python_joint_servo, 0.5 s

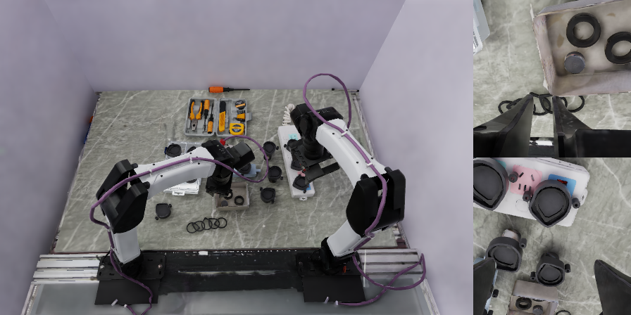R joints 17 91 79 -78 15 88, 268 -235 140, 7 -24 -97, -95 -31 1, 88. L joints -54 105 82 -62 -15 -44, 213 43 88, 27 8 -96, -15 -98 -12, 17. Camera -185 -1 953, 52 -2 -85, -2 -100 1
right.servo_j([0.292, 1.597, 1.376, -1.362, 0.257, 1.539])
right.gripper.move(0.088)
left.servo_j([-0.948, 1.831, 1.439, -1.088, -0.271, -0.768])
left.gripper.move(0.017)

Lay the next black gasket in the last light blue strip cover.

left.servo_j([-1.071, 1.782, 1.304, -1.007, -0.246, -1.033])
